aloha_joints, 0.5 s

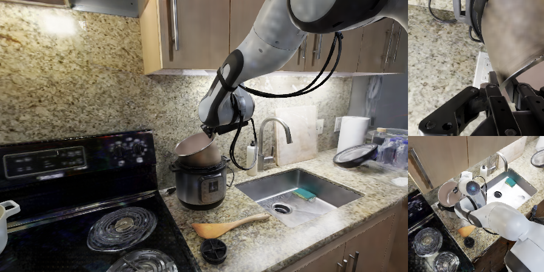R joints 29 28 -28 -109 12 174 -9, 780 14 461, 64 -12 -76, -3 98 -18, 16. Camera 3 423 675, 88 -42 -24, -43 -90 -2
[0.502, 0.494, -0.488, -1.896, 0.218, 3.041, -0.148, 0.18]

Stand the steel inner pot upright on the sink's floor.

[0.479, 0.512, -0.466, -1.868, 0.249, 3.042, -0.189, 0.00]
